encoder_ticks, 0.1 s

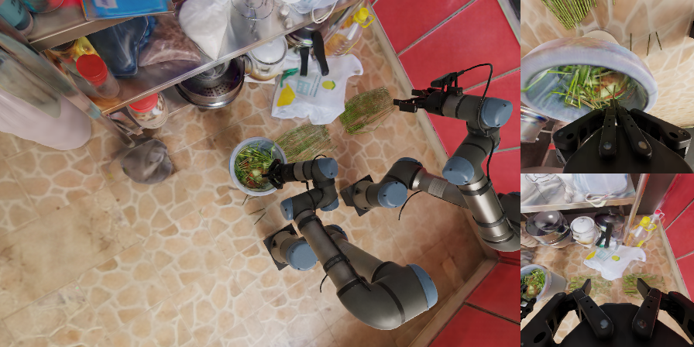R joints -73 -53 -111 -76 81 15, 374 -316 582, 51 0 -86, -2 -100 -1, 88. L joints -99 -79 -142 -38 123 -253, 349 206 274, 24 51 -82, -91 42 0, 2. Camera 415 509 1404, -4 -25 -97, -47 -85 24
1223,1444,780,1186,2973,2224,88,917,1151,429,1610,3447,-825,2

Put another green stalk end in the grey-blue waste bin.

1223,1444,780,1186,2973,2224,88,914,1139,427,1621,3448,-829,2
